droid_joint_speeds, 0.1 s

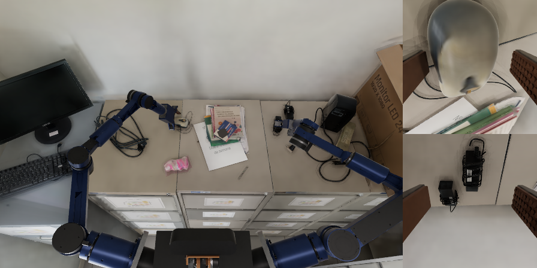R joints 14 14 -112 -102 -71 65, 579 -416 148, 56 -8 -82, 12 99 -1, 74. L joints -4 65 -41 66 -59 73, 686 144 29, 32 -32 -89, 92 -11 37, 74. Camera -91 -1 1134, 53 1 -85, 1 -100 -1

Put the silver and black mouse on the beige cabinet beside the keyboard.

[0.59, -0.41, -0.48, 0.36, -0.48, -0.01, 0.00, 0.00, -0.01, -0.01, -0.03, 0.03, 0.02, 0.56]
